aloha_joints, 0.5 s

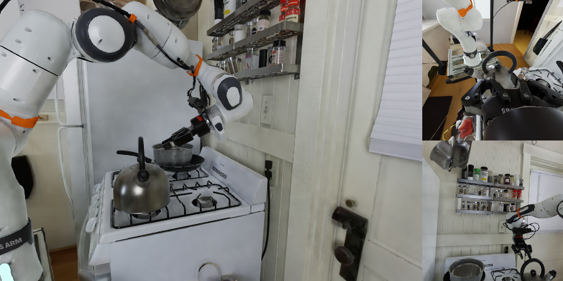R joints -16 30 11 -86 17 59 22, 444 38 228, -79 38 -48, 43 90 2, 47. Camera 67 -654 390, 63 75 -18, 77 -64 2
[-0.281, 0.529, 0.199, -1.506, 0.289, 1.025, 0.385, 0.55]

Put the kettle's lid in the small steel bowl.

[-0.259, 0.408, 0.204, -1.786, 0.285, 1.155, 0.343, 0.55]
